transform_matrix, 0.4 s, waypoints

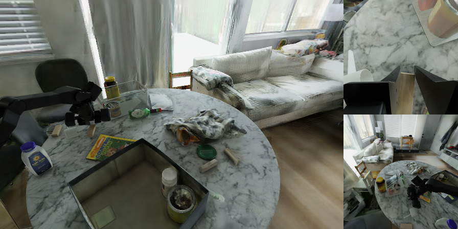R 549 189 42, 29 40 -87, 78 -62 -2, 20. Camera 223 -507 562, 68 46 -57, 57 -82 1
matrix: 0.550 0.785 0.286 0.549 0.678 -0.619 0.396 0.189 0.488 -0.024 -0.872 0.042; gripper: 0.020

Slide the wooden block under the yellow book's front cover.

matrix: 0.544 0.787 0.290 0.548 0.680 -0.616 0.397 0.185 0.491 -0.019 -0.871 0.028; gripper: 0.012
